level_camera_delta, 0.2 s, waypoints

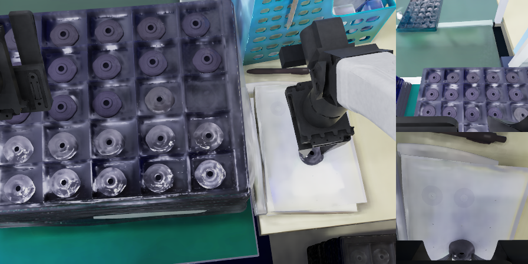R 192 790 203, -1 100 3, 98 0 17, 29. L -217 515 218, -9 64 76, 99 3 10, 73. Camera 848, 0 96 29, 100 0 0

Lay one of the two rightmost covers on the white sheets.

R500496499500500500498 L500500500
